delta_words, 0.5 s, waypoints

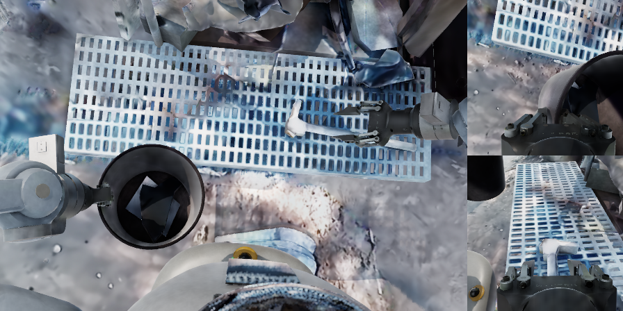R 226 951 294, -75 65 15, 16 -4 99, 51. L -248 885 125, 10 99 12, 99 -11 12, 17. Camera 1706, 0 97 23, 100 0 0

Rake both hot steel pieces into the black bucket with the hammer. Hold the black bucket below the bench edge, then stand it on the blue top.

R right 55 up 49 near 43 tipaway 0 open 19 L left 23 up 35 away 62 tipaway 0 close 17
